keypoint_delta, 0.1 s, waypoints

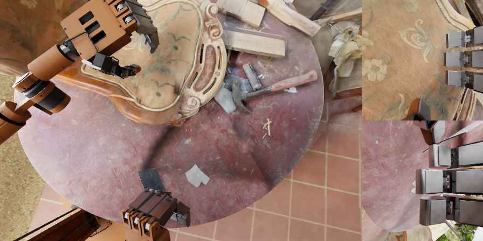R -42 524 -139, 45 86 23, -63 49 -60, 0, tips -141 -62 119, -109 -70 104, -71 -81 96, -52 -108 84. L -133 451 305, 7 100 4, 21 -5 98, 61, tips -132 58 130, -154 125 129, -129 152 129, -104 177 117. Camera 565, 1 98 21, 100 -1 0

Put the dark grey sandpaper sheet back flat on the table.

R500500500500501500500500500t500500500i499499500m500500500r500500500 L497502502502498505502500496t500500500i499501500m501499500r500500500
